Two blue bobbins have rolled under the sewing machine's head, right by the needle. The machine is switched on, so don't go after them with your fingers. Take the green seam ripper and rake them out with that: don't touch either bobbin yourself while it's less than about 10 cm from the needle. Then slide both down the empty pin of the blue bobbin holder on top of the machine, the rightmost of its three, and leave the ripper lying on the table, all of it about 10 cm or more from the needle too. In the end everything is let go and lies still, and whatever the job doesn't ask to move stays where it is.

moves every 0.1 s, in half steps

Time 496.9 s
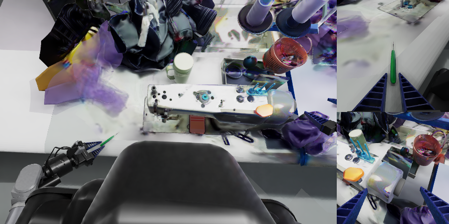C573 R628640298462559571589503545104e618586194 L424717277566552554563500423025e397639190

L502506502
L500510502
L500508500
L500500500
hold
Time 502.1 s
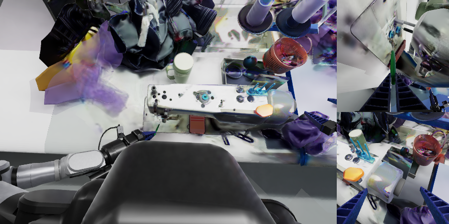C573 R628640298462559571589503545104e618586194 L489700288571548551518417553010e384630237

L511498513
L509500509498498498490
L507500509
L507500507500498500490
L507500509500496500490
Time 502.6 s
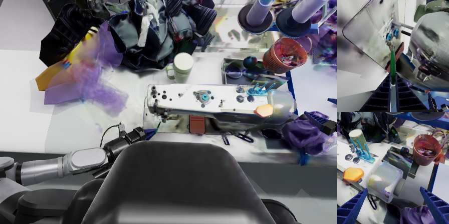C573 R628640298462559571589503545104e618586194 L490700290570548553517417554010e385631239

L507500507
L506500501
hold
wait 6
L494504499
L490508497
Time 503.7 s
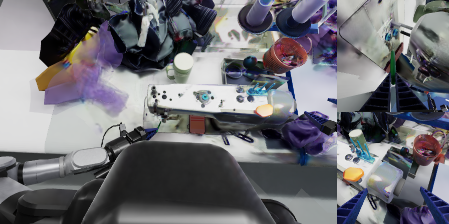C573 R628640298462559571589503545104e618586194 L491700291570548553516417554010e386632239

L488512497
L490510499
L496508502
L498508504
L501510506
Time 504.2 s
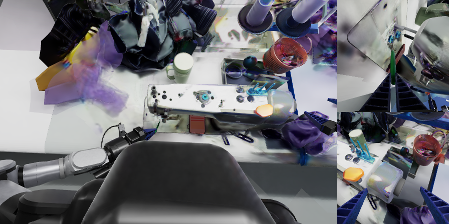C573 R628640298462559571589503545104e618586194 L489703291570548553516417554010e386633237

L500508504
L500504502
L498504500
L498504500
L498504498
L498504498
L498504498
L498502498
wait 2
L495502492
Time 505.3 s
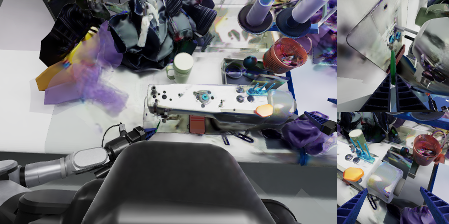C573 R628640298462559571589503545104e618586194 L490703292570548553516417554010e386634236

L492502485
L497500474
L505500469496498500490
L510498461
L513496450498504500490
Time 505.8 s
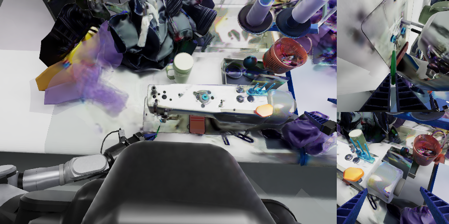C573 R628640298462559571589503545104e618586194 L490704284569549553516418556011e385634233

L515494446496506500490
L513494448496506500490
L515494448498508500490
L515494448498508500490
L512494457498508500490
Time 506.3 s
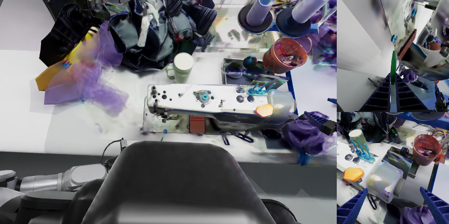C573 R628640298462559571589503545104e618586194 L493703270572552547520420557011e384633230

L511494465498506500490
L510494475
L508496481
L505478491
L504462498
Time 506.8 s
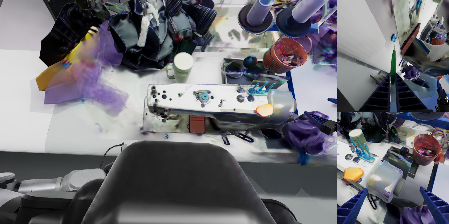C573 R628640298462559571589503545104e618586194 L494702265572553545521421558011e384633228

L509468531505492493490
L514484559507484489490
L511498573507478489490
L511500575509478489490
L509500571507480491490
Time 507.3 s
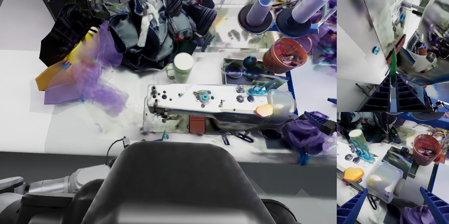C573 R628640298462559571589503545104e618586194 L496700280568544559506417556011e388640225

L504504564505482491490
L503504556505486493490
L501508546504490496490
L502502540504492496490
L501500532504492498490
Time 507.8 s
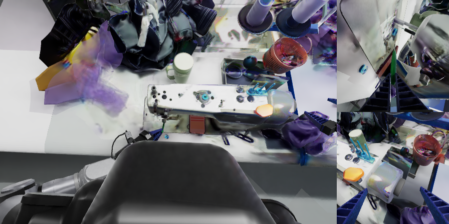C573 R628640298462559571589503545104e618586194 L497702291563540567496416554011e394647223

L502498518
L502498516
L502496520
L504494520
L506492518
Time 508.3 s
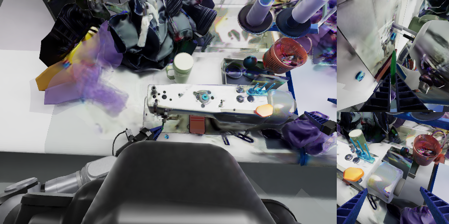C573 R628640298462559571589503545104e618586194 L497703295562540568495416554011e396648224

L504494516
L504494518
L504494518
L505492514
L505492508
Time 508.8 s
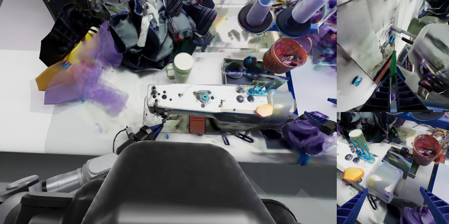C573 R628640298462559571589503545104e618586194 L497703297562540568495416554011e396648226

L505492506
L503492506
L503492506
L502492504
L502494502
hold
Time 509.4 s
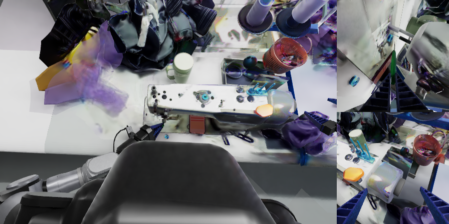C573 R628640298462559571589503545104e618586194 L497702298562539568494416553011e396648226

hold
hold
L502504500496502502490
L504508498490504505490
L504508502494504505490
L503510506
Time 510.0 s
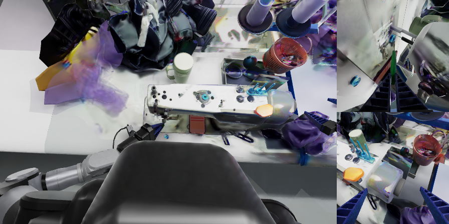C573 R628640298462559571589503545104e618586194 L498704298562543565498418557011e395647231

L500512504
L500506504
L497504492
L496504482
L499504470498502502490
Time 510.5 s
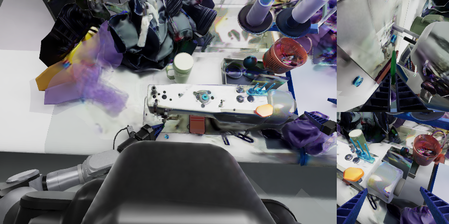C573 R628640298462559571589503545104e618586194 L498704297563543565498417556011e395647230

L503502466496506504490
L505500453493512507490
L507498447493516509490
L509498445495518507490
L510498443497520506490
